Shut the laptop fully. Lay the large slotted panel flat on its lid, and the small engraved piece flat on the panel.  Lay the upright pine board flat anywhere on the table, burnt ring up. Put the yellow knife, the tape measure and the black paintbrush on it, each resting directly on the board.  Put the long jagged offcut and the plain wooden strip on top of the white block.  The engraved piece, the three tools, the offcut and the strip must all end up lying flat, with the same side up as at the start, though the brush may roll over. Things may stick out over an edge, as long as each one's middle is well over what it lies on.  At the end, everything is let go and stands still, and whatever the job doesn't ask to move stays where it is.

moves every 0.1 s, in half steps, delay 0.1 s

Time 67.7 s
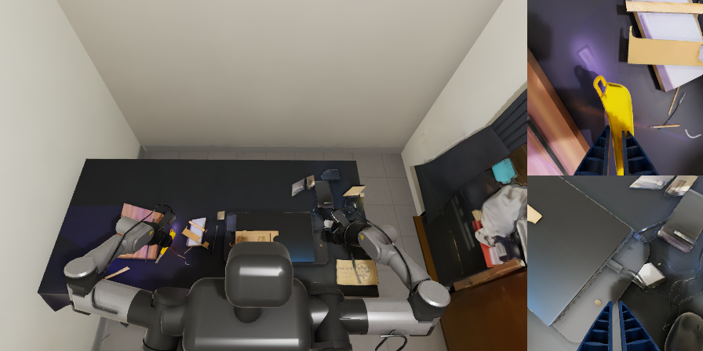C559 R572812370465584541576500565006e612725284 L389833369511597523591500458011e369729301

L377500552500452500491e509540515
L384502549500452500491
L404520540500462500491
L427534538502470500491
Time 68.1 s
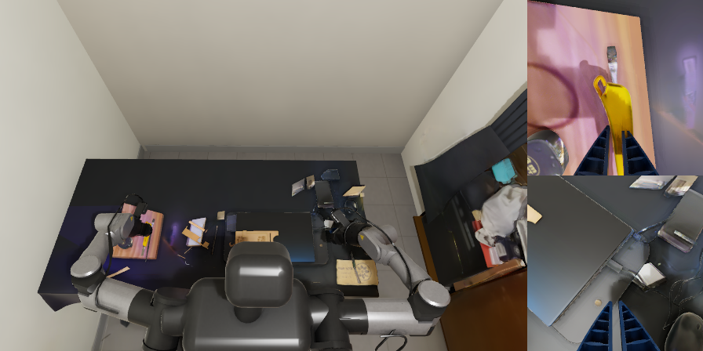C559 R572812370465584541576500565006e612725284 L363834378502597525600500490010e371736305

L464546519500484498491
L491544507
L502528504502498498525
L500512504502498500525
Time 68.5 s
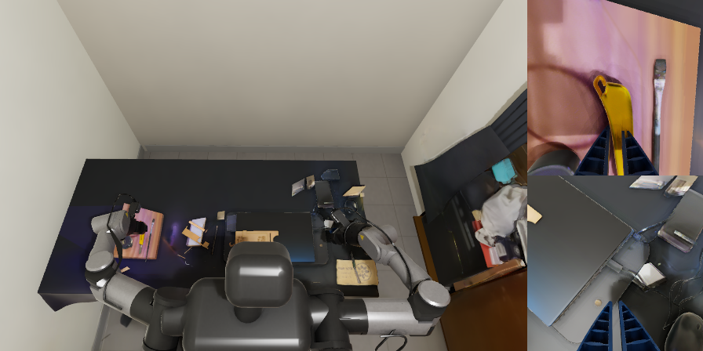C559 R572812370465584541576500565006e612725284 L357842381500597525600500500013e376744311

L498504500500500500519
L502502500
hold
hold
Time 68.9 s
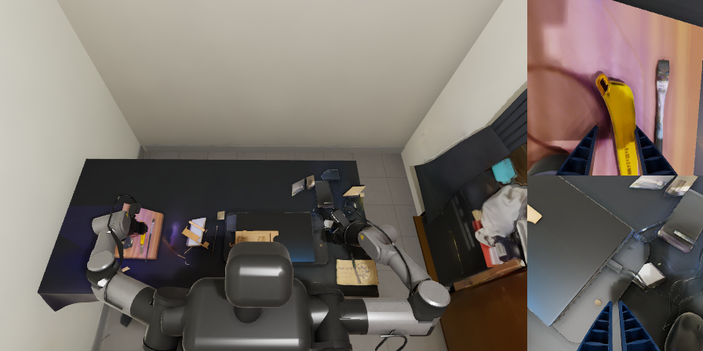C559 R572812370465584541576500565006e612725284 L356843382500597526600500500034e376744311

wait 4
L502476498
L502454498
L488424481500500502522
L481408464500500502522
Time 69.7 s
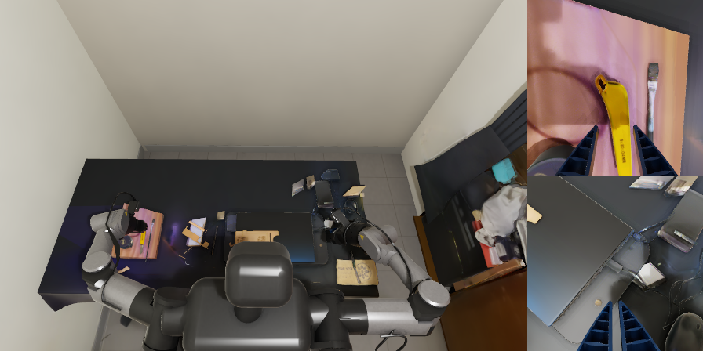C559 R572812370465584541576500565006e612725284 L357837381501597526600499500038e374740308

L470408449500500502540
L469416441500500500533
L474438450500500502534
L479454464500500502519
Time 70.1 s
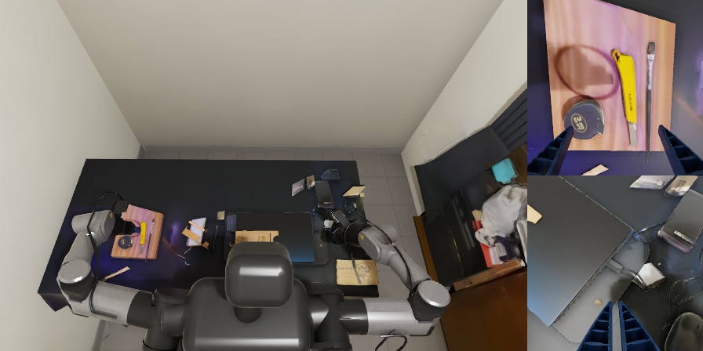C559 R572812370465584541576500565006e612725284 L352819372500597526600500501087e368725298

L491480481498500500509
L495494494
hold
hold
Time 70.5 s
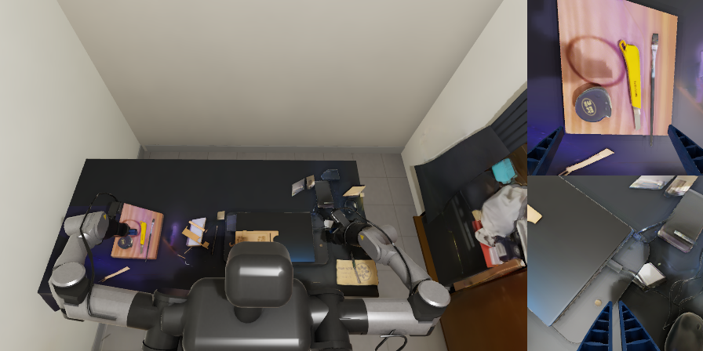C559 R572812370465584541576500565006e612725284 L350815368500597525600500501100e367720295

hold
hold
R500500500500500500540
R500500500500500500540
R500500500500500500540
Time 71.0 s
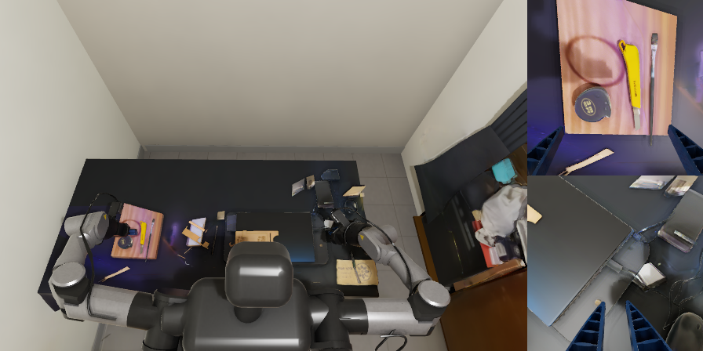C559 R572812370465584541576500565030e612725284 L350815368500597525600500501100e367720295

R500500500500500500540
R500500500500500500540
R500500500500500500532
R500500500500500500517
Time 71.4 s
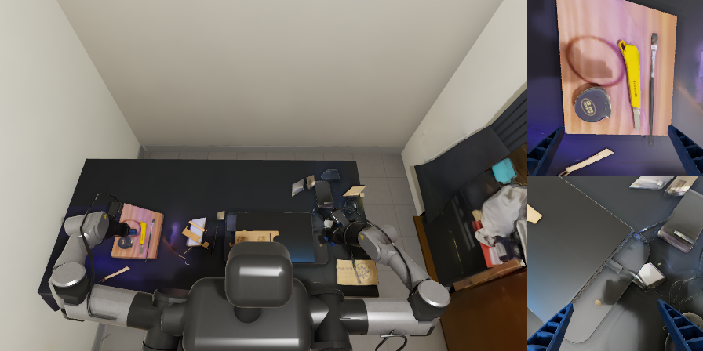C559 R572812370465584541576500565090e612725284 L351815368500597525600500501100e367720295

R500500500500500500506
hold
hold
hold
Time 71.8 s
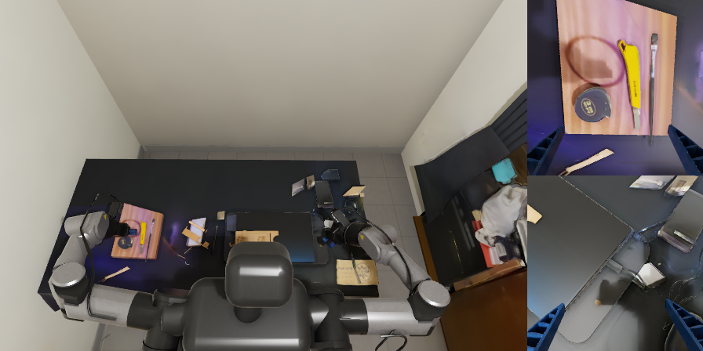C559 R572812370465584541576500565101e612725284 L351815368500597526600500501100e367720295

hold
hold
hold
hold
